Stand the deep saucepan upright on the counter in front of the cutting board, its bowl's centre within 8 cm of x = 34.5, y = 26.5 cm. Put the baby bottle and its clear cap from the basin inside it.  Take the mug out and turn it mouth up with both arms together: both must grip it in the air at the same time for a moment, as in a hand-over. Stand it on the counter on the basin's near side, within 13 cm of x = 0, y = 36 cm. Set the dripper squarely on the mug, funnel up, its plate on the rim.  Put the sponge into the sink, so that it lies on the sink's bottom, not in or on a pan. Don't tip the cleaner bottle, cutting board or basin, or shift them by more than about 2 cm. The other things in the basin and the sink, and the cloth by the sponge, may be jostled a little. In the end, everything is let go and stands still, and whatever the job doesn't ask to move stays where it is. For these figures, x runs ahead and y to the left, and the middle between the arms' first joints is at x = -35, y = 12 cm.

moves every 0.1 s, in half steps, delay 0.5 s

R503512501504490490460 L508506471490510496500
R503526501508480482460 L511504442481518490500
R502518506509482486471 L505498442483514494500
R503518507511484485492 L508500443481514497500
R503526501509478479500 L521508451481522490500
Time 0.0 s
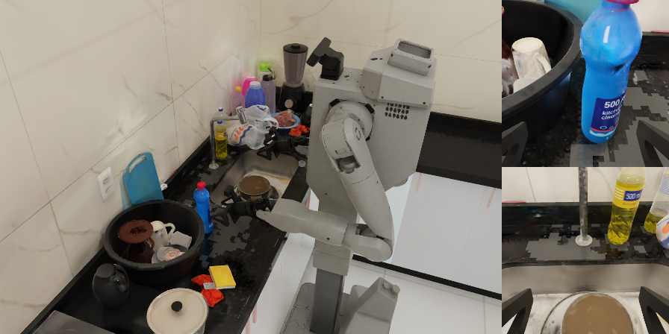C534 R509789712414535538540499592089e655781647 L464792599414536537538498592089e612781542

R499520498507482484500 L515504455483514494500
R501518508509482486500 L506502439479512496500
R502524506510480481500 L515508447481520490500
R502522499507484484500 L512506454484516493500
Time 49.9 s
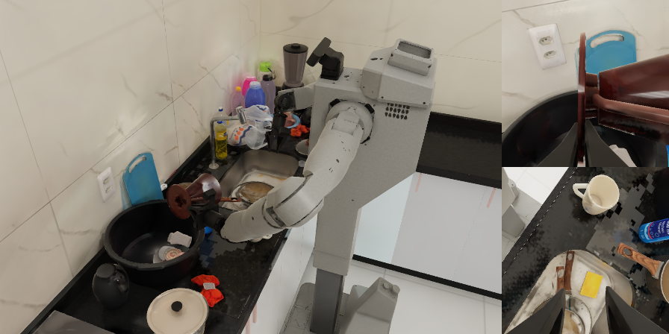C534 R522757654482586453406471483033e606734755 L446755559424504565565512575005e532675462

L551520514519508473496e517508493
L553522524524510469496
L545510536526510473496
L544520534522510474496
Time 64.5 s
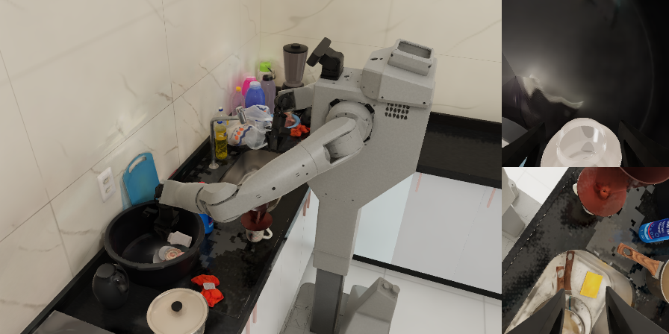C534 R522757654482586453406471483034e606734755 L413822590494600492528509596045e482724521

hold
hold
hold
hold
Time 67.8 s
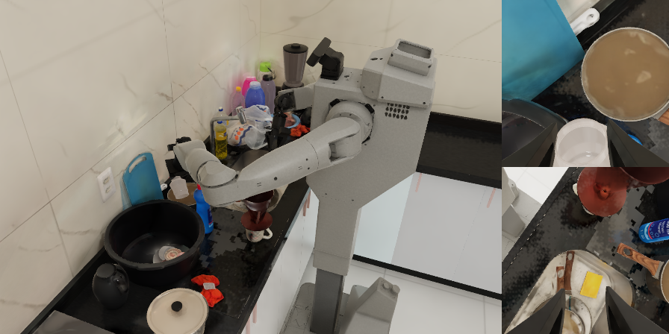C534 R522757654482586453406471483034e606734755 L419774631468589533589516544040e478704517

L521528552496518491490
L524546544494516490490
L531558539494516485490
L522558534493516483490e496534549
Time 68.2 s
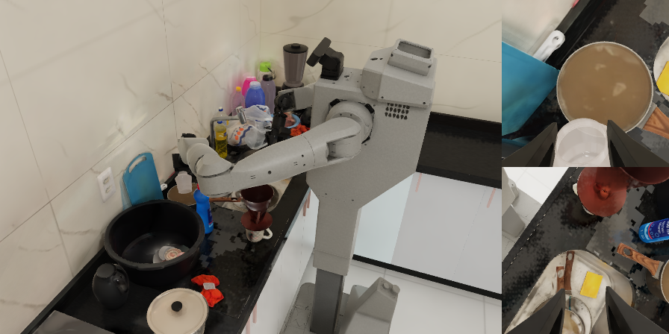C534 R522757654482586453406471483034e606734755 L425775646474588539595518524040e474703525

L510564526493514483490e498542550
L511554513496506489490
L515562505494504491490
L510568504496504491490
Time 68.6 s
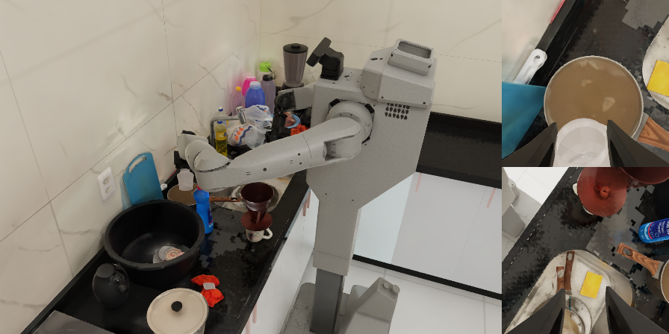C534 R522757654482586453406471483034e606734755 L429781654486591539599510512040e472705534

L504570509496504491490e509554529
L509554507497504493490e513554521
L513556501498502494490
L511552496
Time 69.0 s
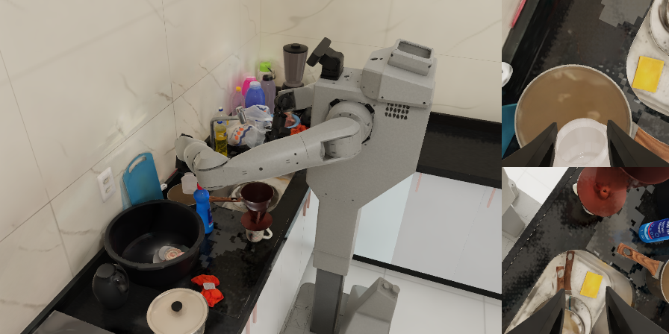C534 R522757654482586453406471483034e606734755 L430791657496593537600502505040e471711541

L506542500
L502534499499498498490e512534508
L503528501e512536508
L508530499
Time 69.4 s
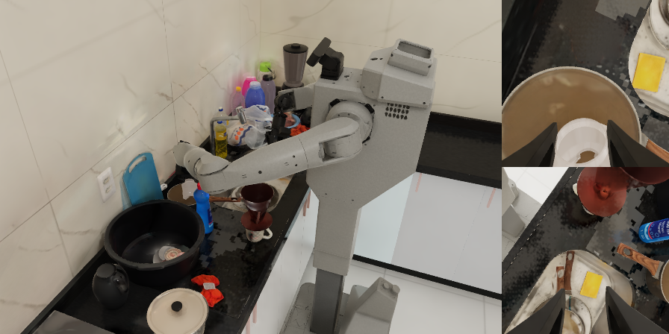C534 R522757654482586453406471483034e606734755 L430801659501593536600498502040e473717545

L509528496496500495490
L506522498
L501518502e509520505
L503518501e510522503
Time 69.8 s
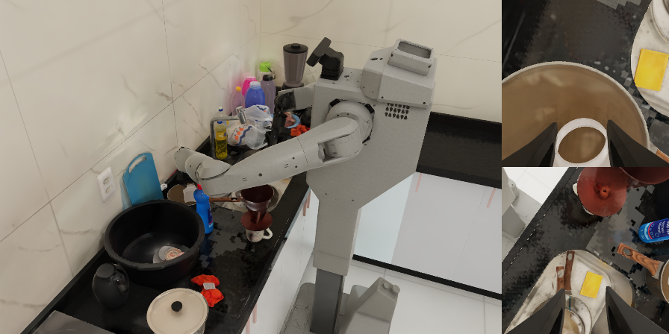C534 R522757654482586453406471483034e606734755 L429806659500593536600498503040e474722547

L507518497
L509514496
L504508499
L502504499
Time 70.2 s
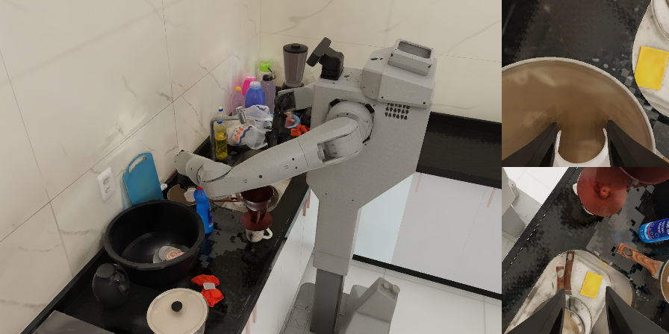C534 R522757654482586453406471483034e606734755 L430810659502594534600497502040e475725548

hold
L503502501
L503502501
hold
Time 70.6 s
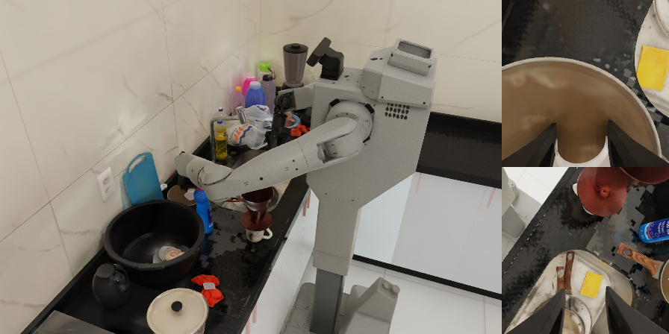C534 R522757654482586453406471483034e606734755 L431812658502594534600497503040e476726548

hold
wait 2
L497500499500500500514
L497500499500500500513
L496500500500500500511
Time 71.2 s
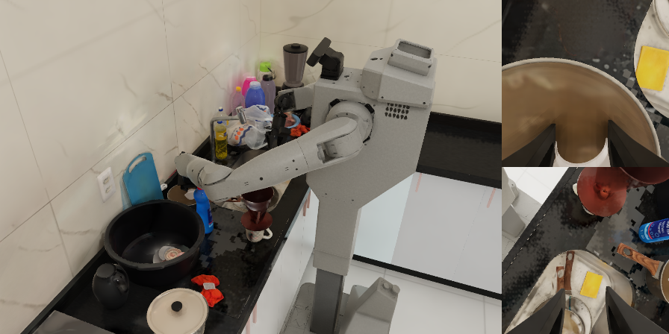C534 R522757654482586453406471483034e606734755 L431813658503594534600496503040e476727548

L496500500
L494456496500498500530
L493410492500494500530
L479396468500494500517
L450394445501496504500
L440410419500494506500
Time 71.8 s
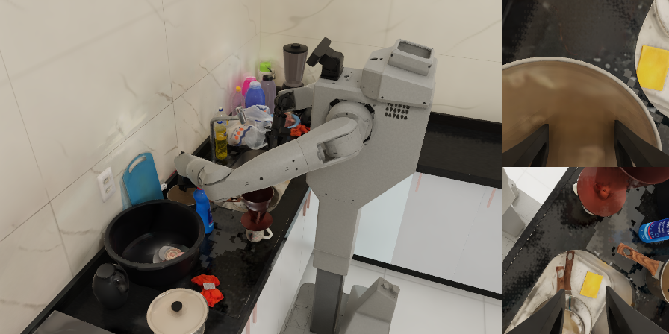C534 R522757654482586453406471483034e606734755 L430813658503594534600496503050e476726547

L443424406500492504500
L462448410499492503500
L475466420499490503500
L483476425498490501500
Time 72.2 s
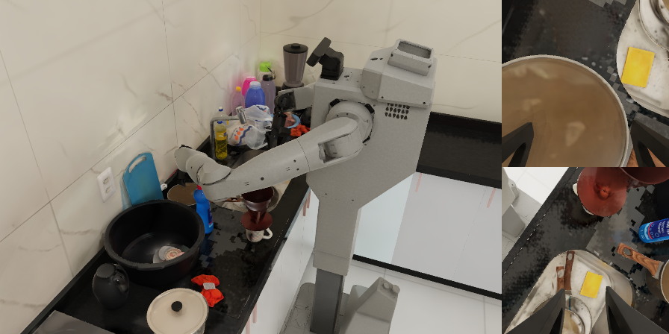C534 R522757654482586453406471483034e606734755 L431798654505594534600493504079e475721541

L489484425498490501500
L490490422499488503500
L492492421499488503500
L493498417498488501500
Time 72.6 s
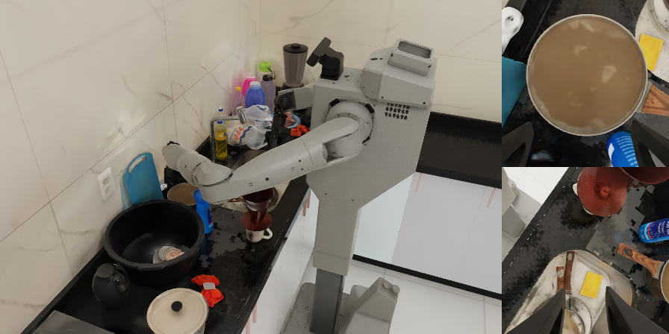C534 R522757654482586453406471483034e606734755 L422788637501594534599495511079e476713527

L497502417498488501500
L502508418497488499500
L502510418497488499500
L498508419498488501500
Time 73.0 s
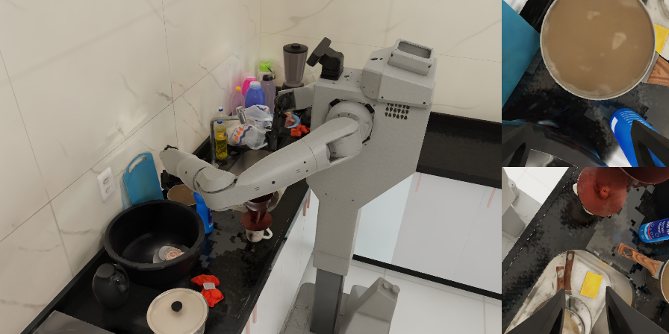C534 R522757654482586453406471483034e606734755 L420784624497594534598496517079e480711516

L498506419498488501500
L500510418498488501500
L500512418498488501500
L501510420500488500500
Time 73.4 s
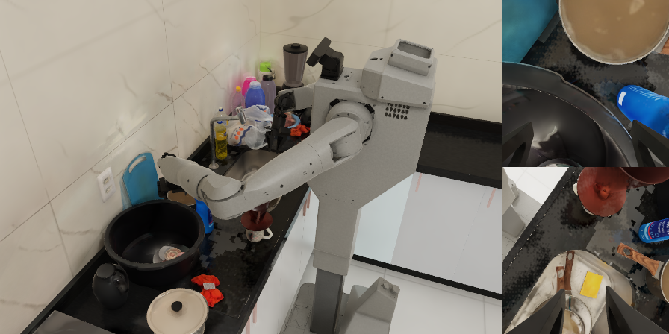C534 R522757654482586453406471483034e606734755 L420785608495594533597496525079e485709505

L499514421500482500500
L496516420498476501500
L499520423496476500500
L502526428495476498500
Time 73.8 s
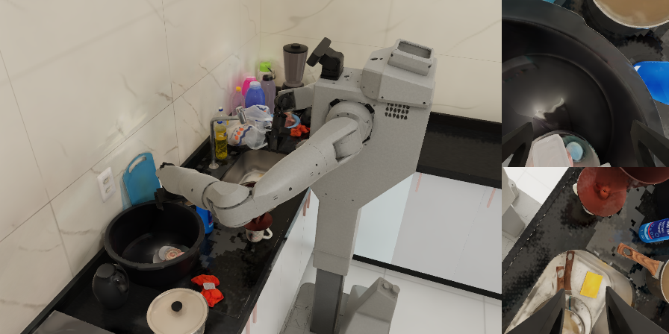C534 R522757654482586453406471483034e606734755 L420786593492595531594497533079e492708496

L499526438497476499500e521490477
L499522449497478499500e516488481
L498510468498488501500
L487494479500490504500
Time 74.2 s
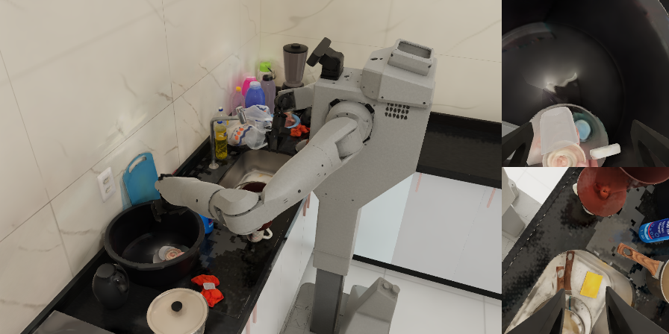C534 R522757654482586453406471483034e606734755 L419789579487595529589498546079e498707488

L489498478501488502500
L497508477500488500500
L497508477498490501500
L501510480498492501500
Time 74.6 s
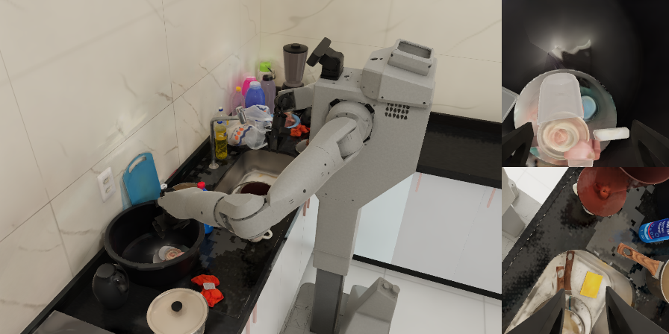C534 R522757654482586453406471483034e606734755 L421796568486596525581497559079e502707484

L500508483500494500500
L497508482500494500500
L497508482498492501500
L499506486498494501500
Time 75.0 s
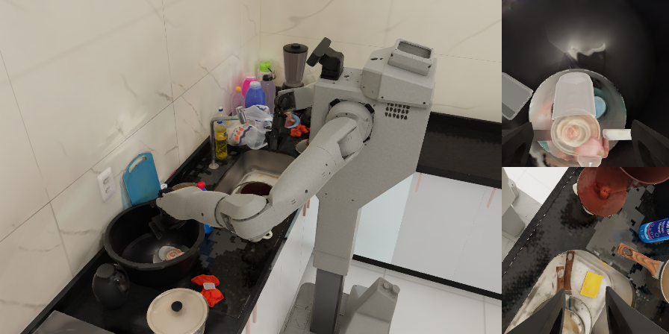C534 R522757654482586453406471483034e606734755 L419795565482595524576499565079e503706483

L501502491
L500500496
hold
hold
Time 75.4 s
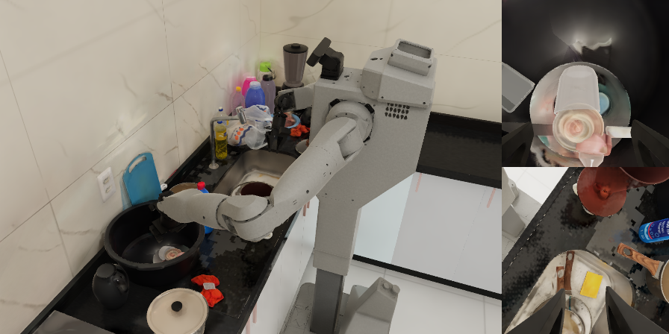C534 R522757654482586453406471483034e606734755 L419796563481596522573499568079e504706482

L495530504497502499500
L488558509494506496500
L489572515491508495500
L497566525496506495500
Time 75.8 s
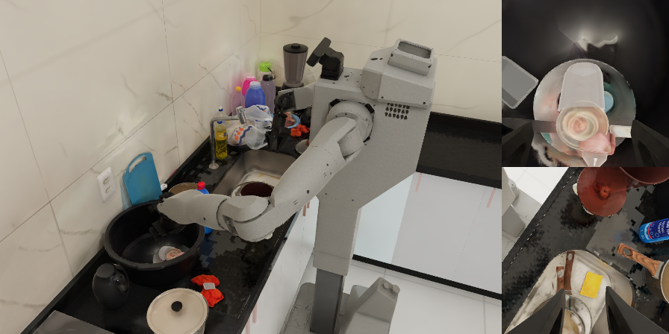C534 R522757654482586453406471483034e606734755 L418796562480596522573499569079e503707483

L496550523
L494540513
L493526505
L496524501
L499522507
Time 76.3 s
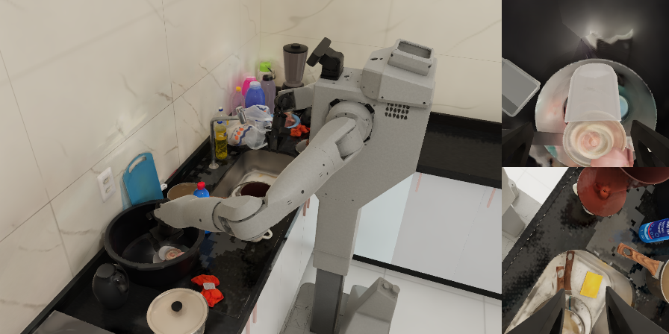C534 R522757654482586453406471483034e606734755 L416808563483597518575501567079e500711487

L498520505
L501520508
L500518506
L500518504
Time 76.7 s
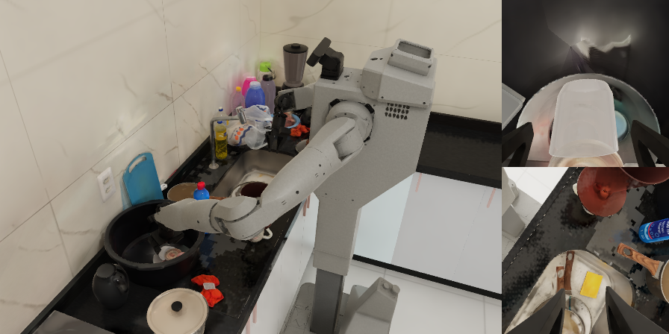C534 R522757654482586453406471483034e606734755 L415813565483597519575500567079e498714491

L500518504
L499514503
L501506502499502498460
L501502502500502500460
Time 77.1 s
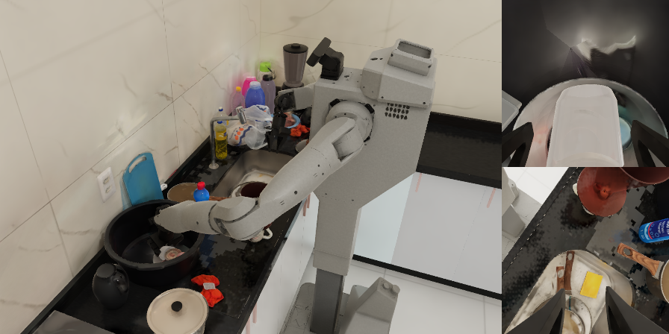C534 R522757654482586453406471483034e606734755 L414816566483597519575500567079e497715492

L499500503498502501460
L499500503498500501460
L499500503500500500460
L499500503500500500460
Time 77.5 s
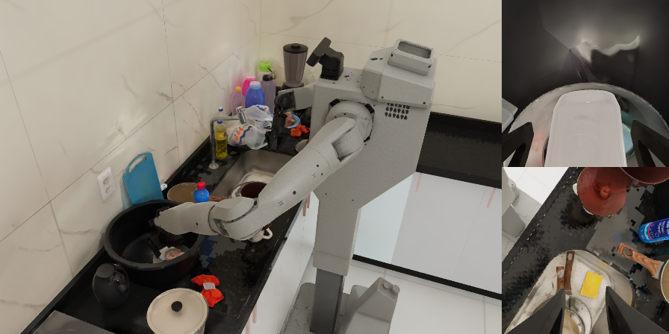C534 R522757654482586453406471483034e606734755 L414819566484597519575500566065e497716493

hold
hold
hold
hold
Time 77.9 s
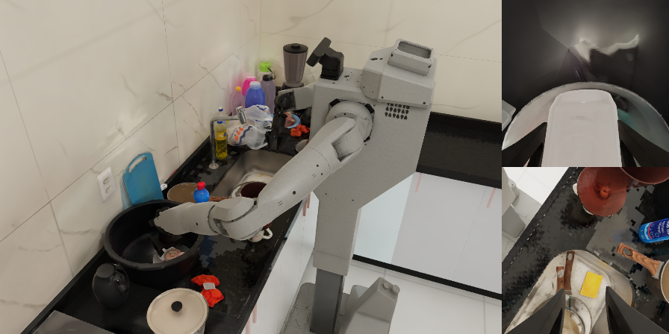C534 R522757654482586453406471483034e606734755 L414819566484597519575500566055e497716493

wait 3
L500490500511500511490
L498482501523500521490
L502478495529500523490
L502482484527498524490
L495476493527498524490
L493468503526500522490
L483448522511502511490
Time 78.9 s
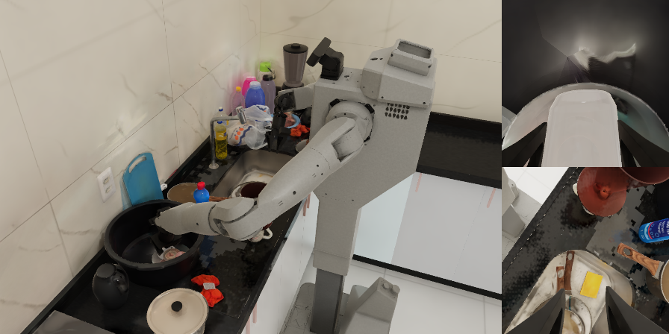C534 R522757654482586453406471483034e606734755 L413817569477593527576500565055e498716491

L477430539498504501490
L481406559493512499490
L483384571493520503490
L487384576491522504490e477490518
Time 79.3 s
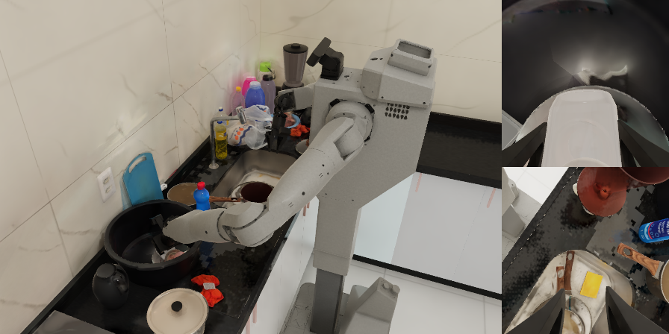C534 R522757654482586453406471483034e606734755 L412812568461581543575501566055e504714485

L492398578491522504490e473494524
L501436579492520501490
L514468574488520498490
L504464574489520500490
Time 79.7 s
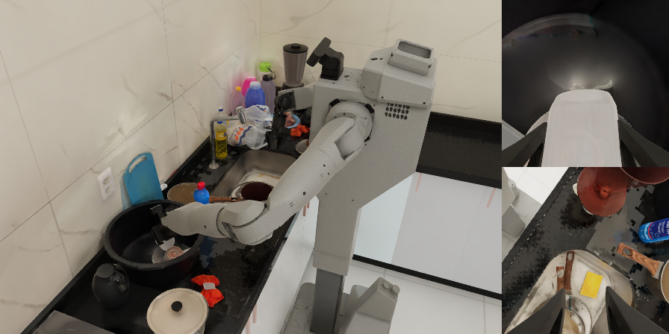C534 R522757654482586453406471483034e606734755 L411799576467585542580502560055e502712486

L496466549496512501490
L491468553497510503490
L498480559492514501490
L500482569490516502490
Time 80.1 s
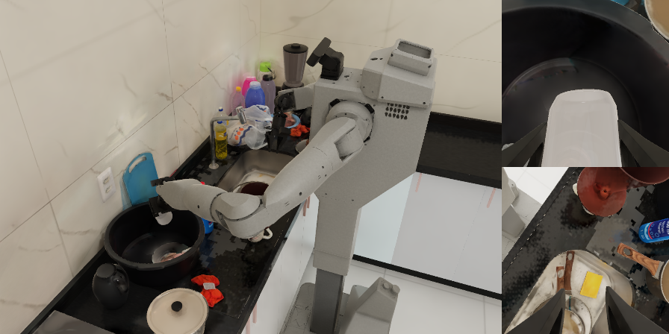C534 R522757654482586453406471483034e606734755 L412786590473588539588506547055e497710491

L500478558496512501490
L502480559496512501490e468478539
L498484559492514501490e463476547
L493478574493516503490
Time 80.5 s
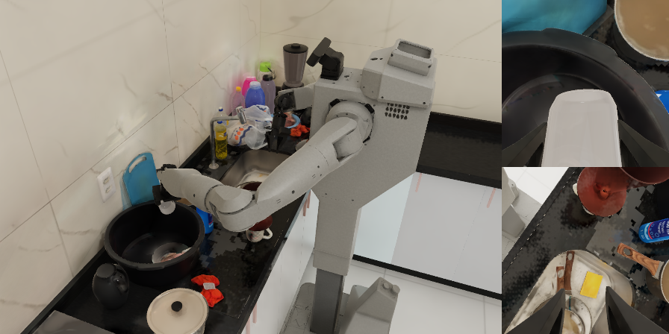C534 R522757654482586453406471483034e606734755 L412783600477590536592508538055e491710498

L494470565500512504490
L501480562496514501490
L504498559489516500490
L497500568488518503490
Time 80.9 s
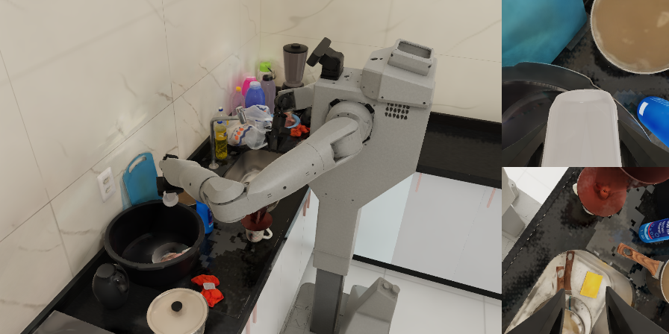C534 R522757654482586453406471483034e606734755 L415784611482593533595508529055e484709507

L500488558496514501490
L501494558499510503490
L500514554496508501490
L503528561494510500490
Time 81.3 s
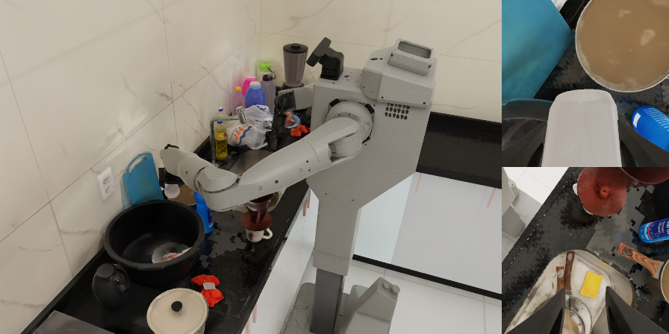C534 R522757654482586453406471483034e606734755 L414783623485594530598510519055e478707517

L513540564496512500490e490534562
L515544561498512501490e496542555
L513550549498508501490
L517554521495506498490
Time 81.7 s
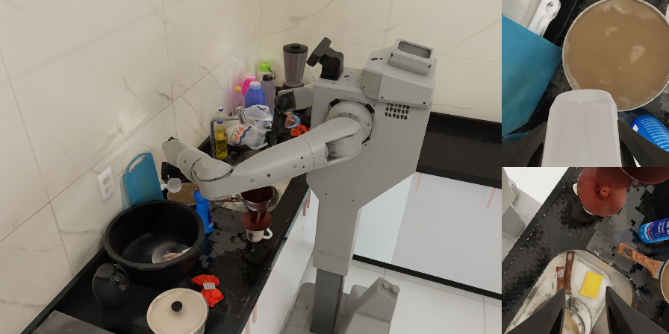C534 R522757654482586453406471483034e606734755 L415784634487595527599511510055e474707528

L510544509
L501532508
L497528508e507532512
L500528504499502498490e508532510
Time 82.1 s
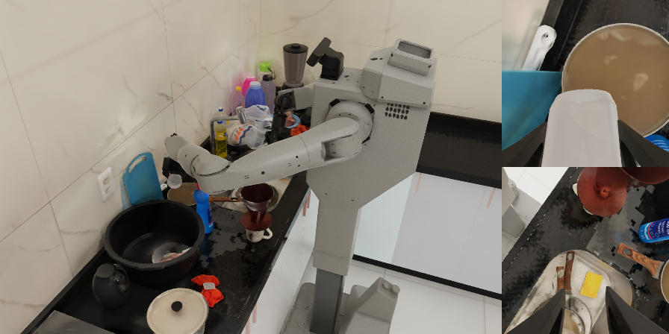C534 R522757654482586453406471483034e606734755 L417790647487596526599513502055e472711538

L509530505
L506526504
L503518503
L501516502
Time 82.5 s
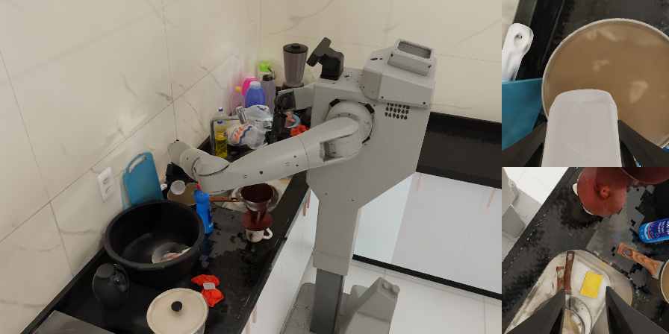C534 R522757654482586453406471483034e606734755 L417797648487596524599513501055e472715542

L501516502
L501516502
L501510502
L500504500
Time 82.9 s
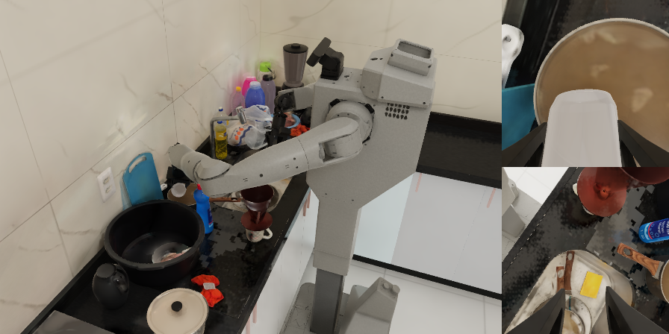C534 R522757654482586453406471483034e606734755 L418802649490596524599511500055e473719544

hold
hold
L497508499
L499514498
